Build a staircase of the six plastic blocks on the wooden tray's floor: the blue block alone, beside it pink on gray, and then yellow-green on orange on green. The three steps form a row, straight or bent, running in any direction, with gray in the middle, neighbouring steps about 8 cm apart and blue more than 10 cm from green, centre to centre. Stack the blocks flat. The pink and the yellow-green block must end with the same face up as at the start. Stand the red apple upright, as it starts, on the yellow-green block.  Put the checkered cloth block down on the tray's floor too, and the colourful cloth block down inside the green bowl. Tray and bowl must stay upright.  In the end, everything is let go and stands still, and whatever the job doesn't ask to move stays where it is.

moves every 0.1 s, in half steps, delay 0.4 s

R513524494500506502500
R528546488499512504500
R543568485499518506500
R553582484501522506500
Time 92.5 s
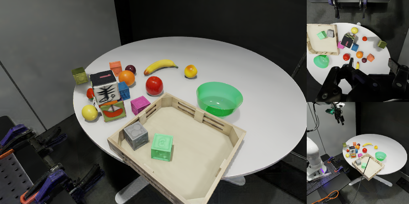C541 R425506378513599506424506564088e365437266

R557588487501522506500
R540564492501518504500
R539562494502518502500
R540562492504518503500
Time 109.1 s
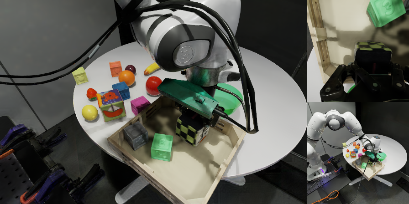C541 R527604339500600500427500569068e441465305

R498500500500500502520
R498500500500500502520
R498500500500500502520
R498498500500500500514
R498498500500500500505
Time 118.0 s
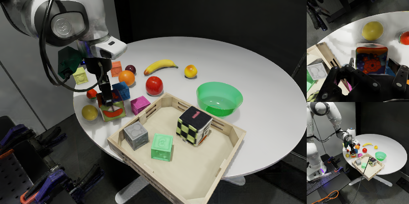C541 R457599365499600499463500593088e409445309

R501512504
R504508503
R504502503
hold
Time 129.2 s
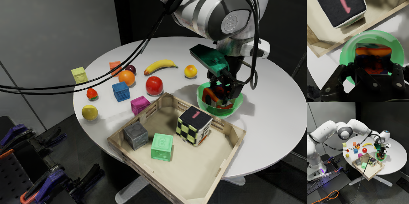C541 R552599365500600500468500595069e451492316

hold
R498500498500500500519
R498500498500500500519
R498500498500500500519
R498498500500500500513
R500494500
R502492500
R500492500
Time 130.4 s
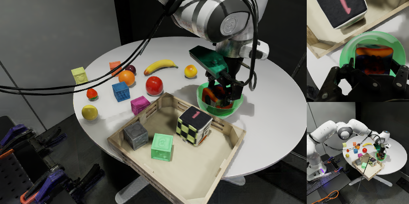C541 R552600365500600500468500595088e451492316

hold
hold
hold
hold
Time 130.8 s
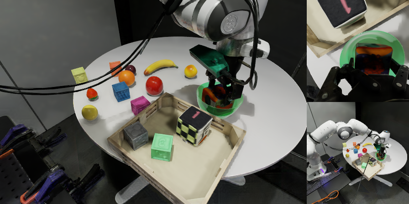C541 R552599365500600500468500595088e451491316

hold
R496474499
R496448499
R475418480500508502500
R451396462500514502500
R426412442497518504492
R412432429497522504492
R405456422497524504494
R427478440500518500500
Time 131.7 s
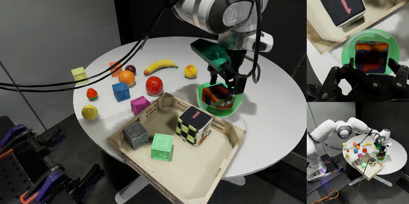C541 R553593365501600501470499595088e449487315

R429490440500518500500
R428494442500520498500
R423496435500524498500
R439494450503520496500
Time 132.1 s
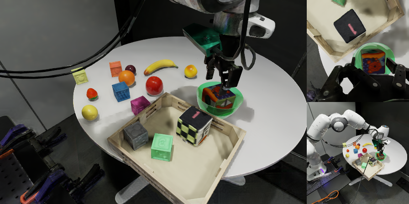C541 R543583357499600500479500598080e443471312

R437494449503520496500
R433498449503522496500
R426502442503524496500
R444500457502520498500
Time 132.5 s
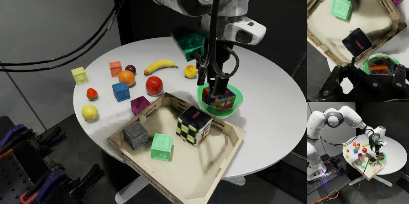C541 R533582349498600499488501599080e436462308

R443502454505520497500
R441504452505522497500
R434510445505526497500
R448506457505520497500
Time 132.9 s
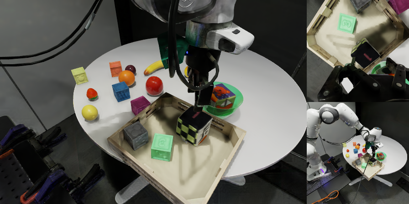C541 R524583341499600498498502600080e431455305

R451508462505520497500
R457508467505520497500
R461512467505520497500
R466512470505518497500
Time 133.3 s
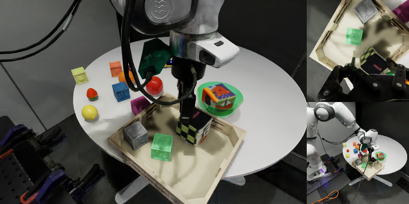C541 R515585333499600498507502600080e426450302

R475508478505514497500
R484508483505512497500
R491508491505510497500
R497508493505510497500
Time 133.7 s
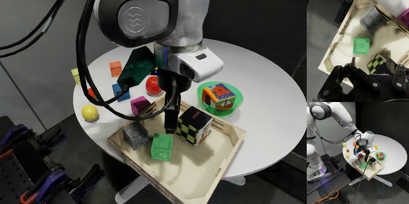C541 R507588327498600498515502599080e422448300

R499508494505510497500
R501508494505508497500
R503508494505508497500
R505508495505508497500
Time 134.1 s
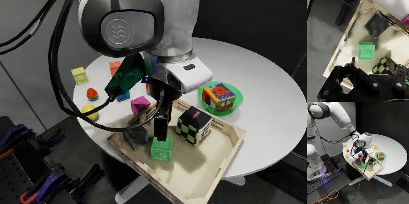C541 R503590324498600498519502598080e421446299

R509504497503508496500
R511500498503506496500
R514498500503506496500
R516498501503504496500
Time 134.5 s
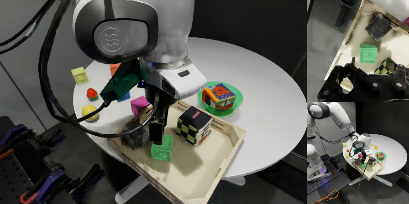C541 R501592323498600499521502598080e421446299

R516496501503504496500
R516496503503504496500
R514498502
R510498504
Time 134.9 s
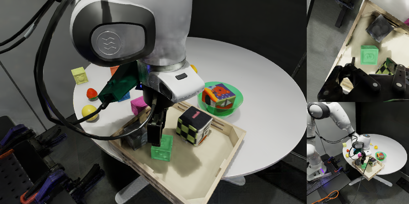C541 R500593322498600499522502598080e421446299

R508500503
R506500501
R504502501
R504502501
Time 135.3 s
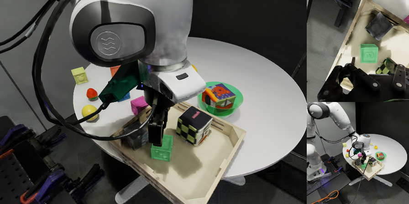C541 R501592322499600499524501597080e420446299

hold
hold
hold
hold
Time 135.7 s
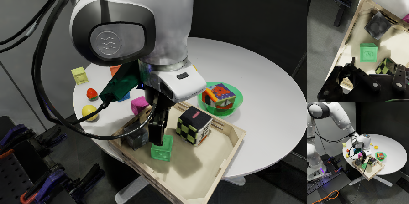C541 R502592322500600500524500597080e420446299

hold
hold
hold
hold
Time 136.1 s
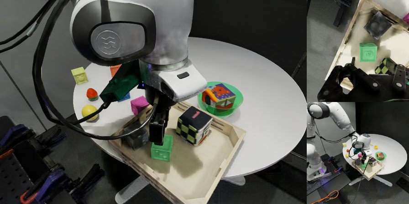C541 R502592322500600500523500597080e420446299

hold
hold
hold
R500520500
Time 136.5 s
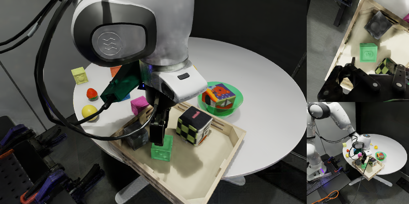C541 R502592322500600500523500597080e421447299

R500542500500496500500
R500558500
R502564502
R503560505
R505548507
R507536507
R507528507
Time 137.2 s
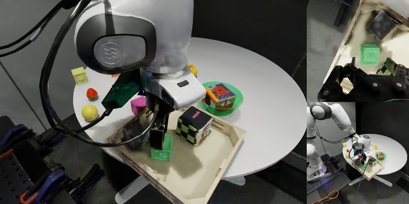C541 R502597322499600499522501597080e423449301

R507522505
R505520505
R503520507
R503522507
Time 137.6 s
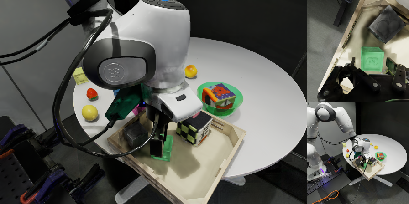C541 R502604322499600498522502598080e428452303

R503516507
R503510507
R503506507
R503502507
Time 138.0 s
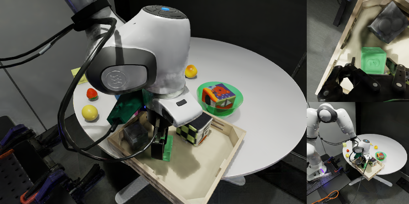C541 R502607322499600498522502598080e430454304

R501500504
hold
hold
hold
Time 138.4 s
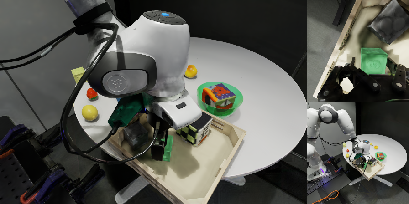C541 R502609322499600499522501598080e431455304

hold
hold
R498500500500500500460
R498500500500500500460
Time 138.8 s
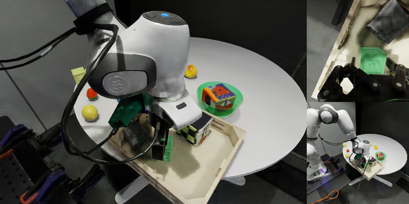C541 R502609322500600500522500598080e431455304

R498500500500500500460
R498500500500500500460
R498500500500500500460
R498500500500500500460
